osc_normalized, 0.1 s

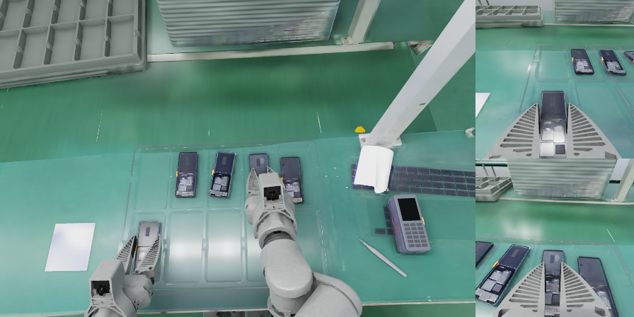R 642 77 34, 78 13 -62, 16 -99 -1, 27. L 464 349 21, 75 5 -66, 7 -100 0, 50. Camera 383 89 732, 39 7 -92, 5 -100 -5

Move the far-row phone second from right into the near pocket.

[0.033, 0.012, -0.012, 0.000, 0.000, 0.000, 0.06, 0.000, 0.000, 0.000, 0.000, 0.000, 0.000, 0.33]
